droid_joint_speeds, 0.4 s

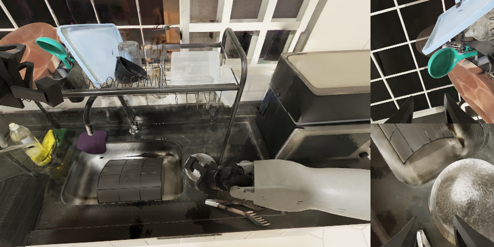R joints -57 -46 94 118 -69 -44 -26, 448 0 147, 38 40 -83, 85 -50 15, 39. L joints 46 108 -48 -141 -2 38 1, 496 373 604, 100 0 -6, -5 24 -97, 34. Torso joints -119. Base. Head 0 49. Camera 158 59 786, 66 -1 -75, -1 -100 0

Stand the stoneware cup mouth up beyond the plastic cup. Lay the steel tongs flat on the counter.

[0.00, 0.12, 0.05, -0.19, 0.08, 0.08, 0.05, 0.55, 0.00, 0.00, 0.00, 0.00, 0.00, 0.00, 0.00, 0.61, 0.000, 0.000, 0.000, 0.000, 0.00, 0.00]
